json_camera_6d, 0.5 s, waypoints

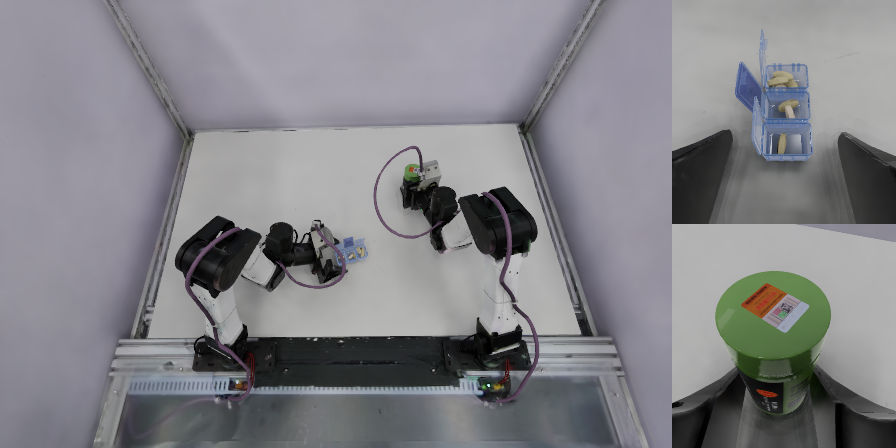R 225 -116 1112, -29 -72 63, 95 -29 11, 50. L 11 86 1021, 94 -10 33, 26 83 -50, 86. Camera 955, -4 -50 -87
{"right": {"position": [0.225, -0.116, 1.112], "rotation": [-0.098, -0.629, -0.771, 0.951, -0.287, 0.114], "gripper": 0.050}, "left": {"position": [0.011, 0.086, 1.021], "rotation": [0.225, -0.552, -0.803, 0.261, 0.828, -0.496], "gripper": 0.086}}

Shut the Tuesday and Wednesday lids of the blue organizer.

{"right": {"position": [0.224, -0.115, 1.109], "rotation": [-0.099, -0.629, -0.771, 0.952, -0.286, 0.111], "gripper": 0.070}, "left": {"position": [0.011, 0.086, 1.021], "rotation": [0.226, -0.553, -0.802, 0.260, 0.828, -0.497], "gripper": 0.046}}
